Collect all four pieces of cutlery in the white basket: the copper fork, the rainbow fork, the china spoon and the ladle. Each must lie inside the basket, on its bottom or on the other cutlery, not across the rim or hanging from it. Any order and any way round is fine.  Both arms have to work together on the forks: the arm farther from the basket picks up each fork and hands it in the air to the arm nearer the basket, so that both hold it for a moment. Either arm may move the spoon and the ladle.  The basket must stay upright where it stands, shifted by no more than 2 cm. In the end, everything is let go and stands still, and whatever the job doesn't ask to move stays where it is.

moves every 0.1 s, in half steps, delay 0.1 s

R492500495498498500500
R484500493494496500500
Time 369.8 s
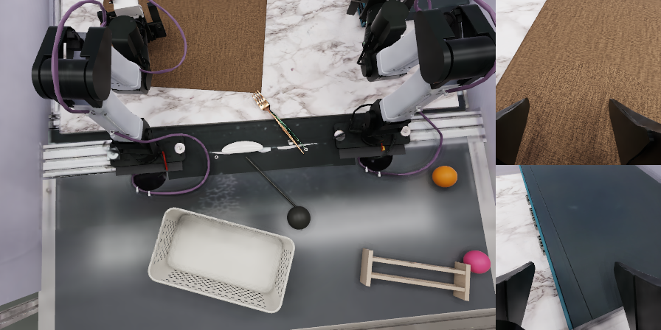C583 R582691391519510598598490482090 L419696384485526595599503515091

R463500481488492497500
R446494472484486497500
R431494459478482496500
R429504449472482494500
R447516456470488494500
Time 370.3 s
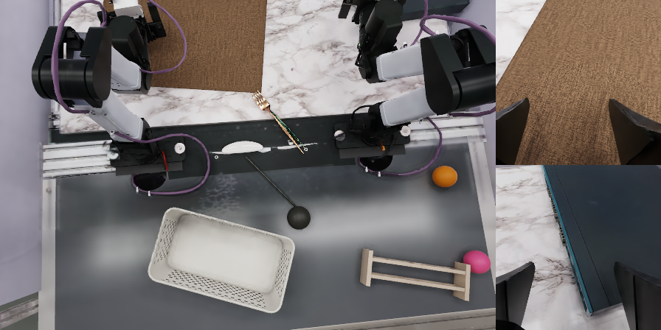C583 R573689387510515598599488492090 L419696384485526595599503515091

R449526452467488492500
R449526450465490491500
R449512456470490492500
R445498454474488494500
R449498450472488492500
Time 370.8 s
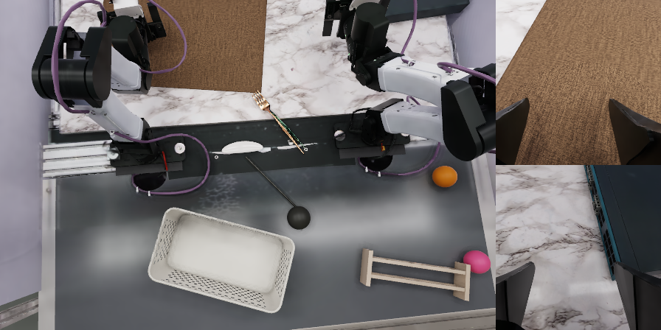C583 R561692377499532595598484507090 L419696384485526595599503515091

R451500448472488492500
R448498442470488492494
R450498438468488492494
R454498441470490494495
R456496437472490494472
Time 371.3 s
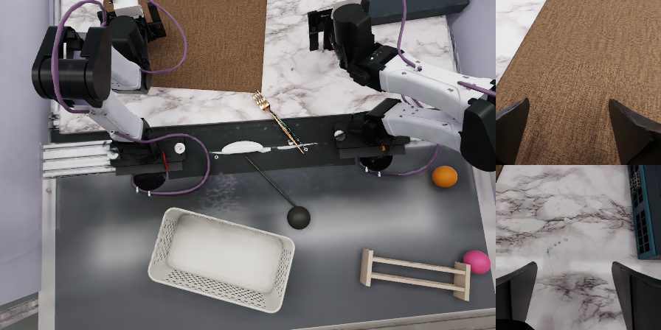C583 R549692366488548587596482523084 L419696384485526595599503515091

R459496431472490492472
R462492435474490492481
R460490435474490492472
R463492433474490492473
R463498429473490490481
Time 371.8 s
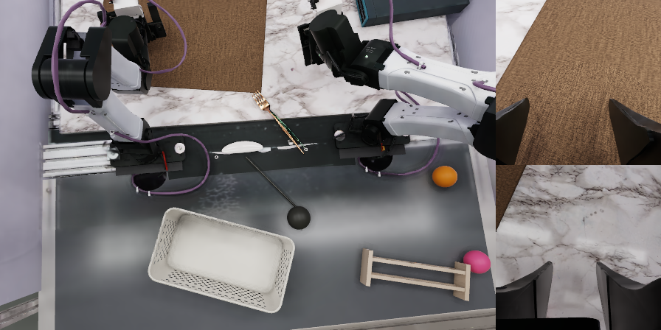C583 R539692353480562576591484538040 L419696384485526595599503515091

R461498425473488490493
R461496425473488490494
R455496421470488492500
R470494442478492494500
R470496440478492494500
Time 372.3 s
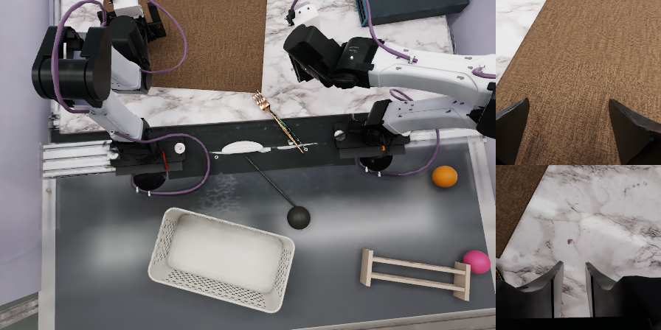C583 R530692339476575562585485551024 L419696384485526595599503515091

R469496434478492492500
R455492421474486492500
R462490437478490494500
R468494438478492494500
R469498432476492492500
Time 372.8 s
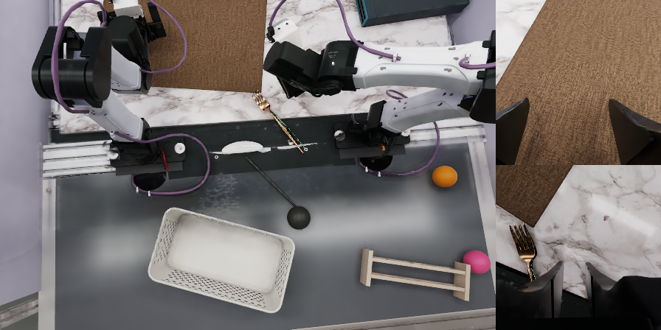C583 R523692327474583550580489560024 L419696384485526595599503515091

R459500423476488492500
R461508429478490492500
R472514442482494495500
R481514455484496495500
R486508469490498497500
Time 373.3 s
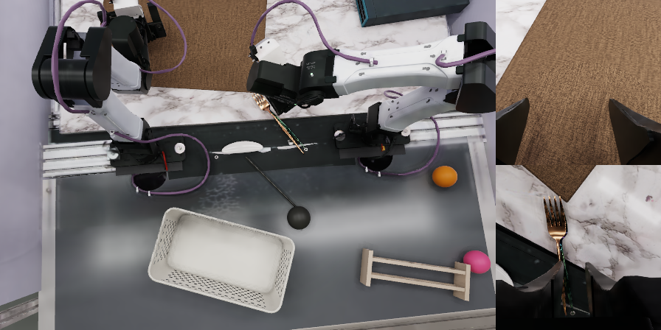C583 R517696315476590537574493566024 L419696384485526595599503515091

R487506479494498500500
R487506487
R489510491
R490514493
R494518494
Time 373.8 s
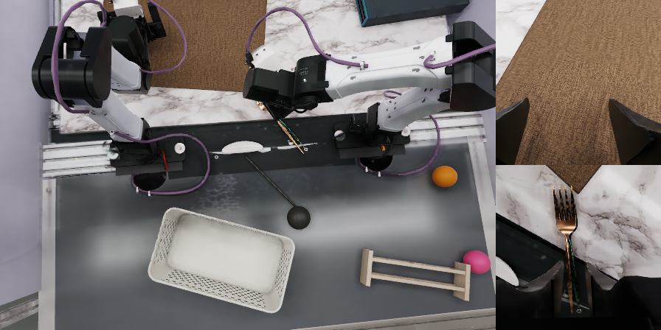C583 R515698312476591534574494567024 L419696384485526595599503515091

R500522494
R503526492
R505520492
R502514494
R502508494
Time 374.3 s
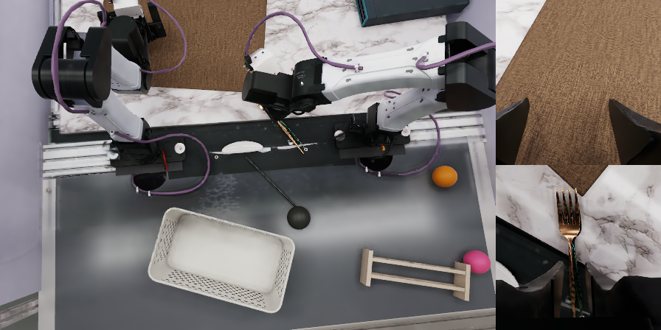C583 R514701312475591534574495567024 L419696384485526595599503515091

R504508496
R506508494
R506508494
R506508494
R506506498
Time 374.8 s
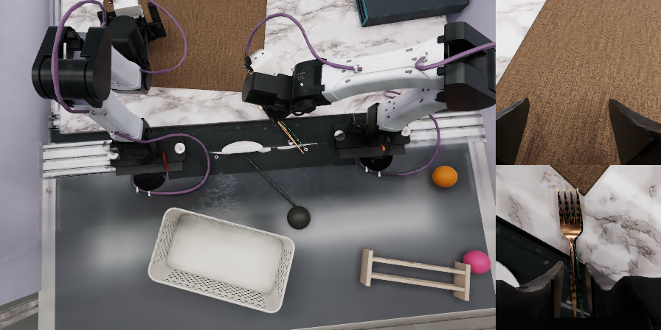C583 R514701311475591534574495567024 L419696384485526595599503515091

R504502500
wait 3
R498504500
R492508499498498500500
R490512499498498500495
R486514499500498502495
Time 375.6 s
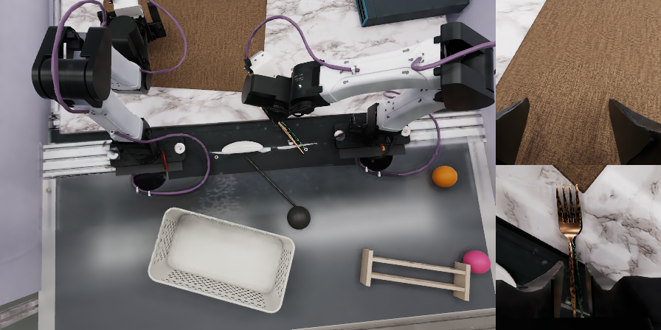C583 R515702311477591533574494567023 L419696384485526595599503515091

R484512499
R486514499
R490518499
R492514499
R494510500
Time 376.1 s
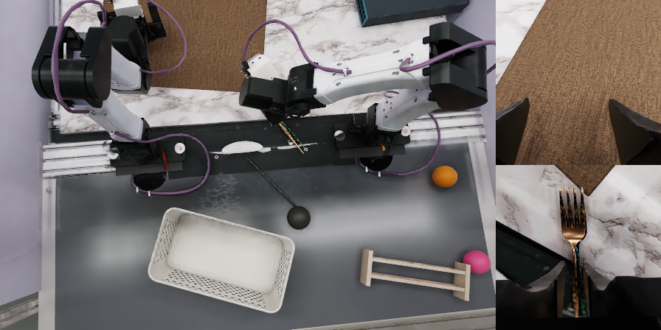C583 R514705311477591533573494568019 L419696384485526595599503515091

R492506499
R492504499
R494502500
R496502500
R496500500
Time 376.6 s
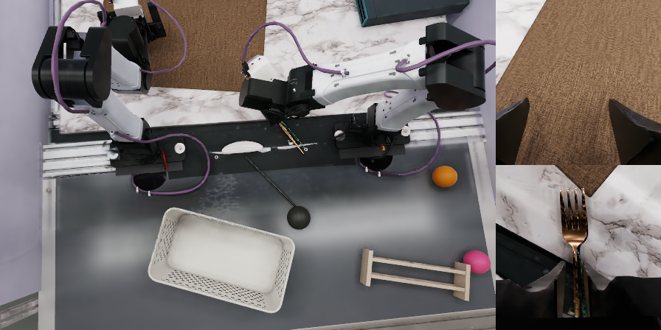C583 R513707311476591533573495568019 L419696384485526595599503515091

hold
hold
hold
hold
hold
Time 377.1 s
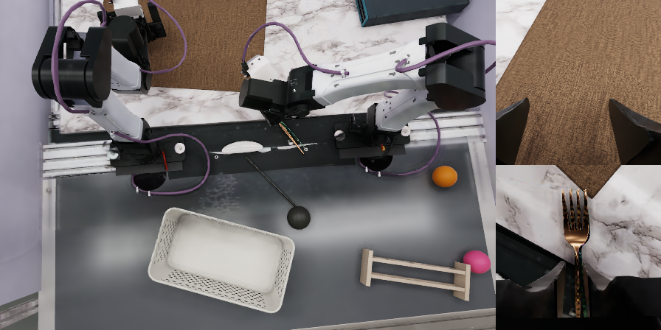C583 R513707311475591533573495568019 L419696384485526595599503515091

hold
hold
R500502500
R500504500
R500504500
R500504500
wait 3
R500500500500498498480
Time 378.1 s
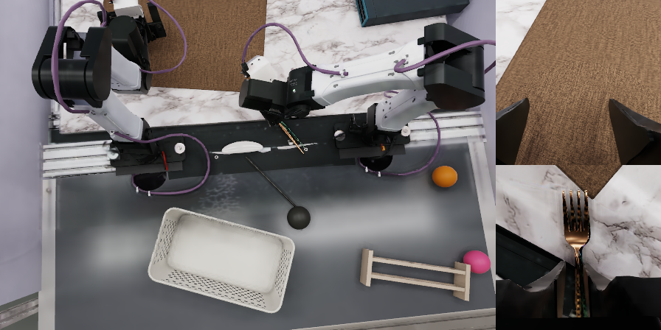C583 R513707311475591533573495568019 L419696384485526595599503515091

R500500500500498498480
R500500498498498500489
hold
hold
hold
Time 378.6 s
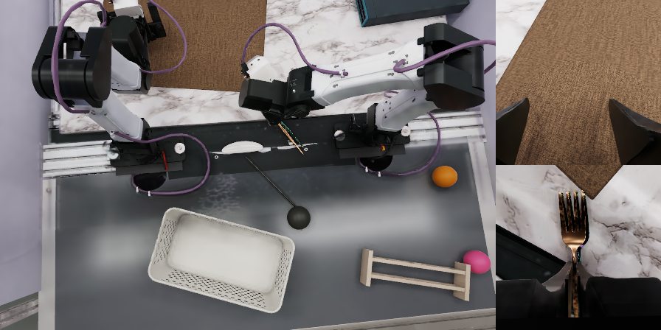C583 R513707311475591533573495568004 L419696384485526595599503515091

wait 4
R502496500 L506498498498502498500
R502492500 L512498499496504496500
R502484502 L530494494489508487500
R502474504 L545486493485512481500
R499462514498506504497 L567474491480518473500
